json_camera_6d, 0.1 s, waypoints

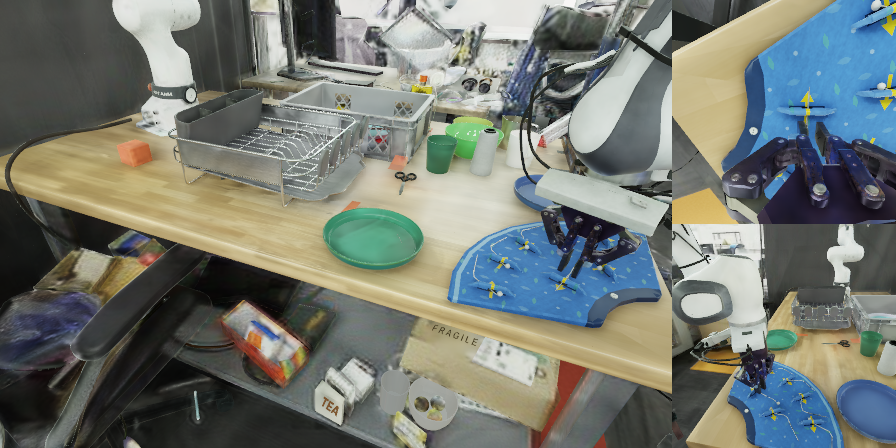R 377 68 608, 0 83 55, -67 -41 62, 16. Camera 414, 2 -84 -54
{"arm": {"position": [0.377, 0.068, 0.608], "rotation": [-0.746, 0.371, -0.554, -0.666, -0.412, 0.621], "gripper": 0.016}}

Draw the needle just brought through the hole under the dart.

{"arm": {"position": [0.372, 0.064, 0.594], "rotation": [-0.749, 0.368, -0.551, -0.662, -0.414, 0.624], "gripper": 0.016}}
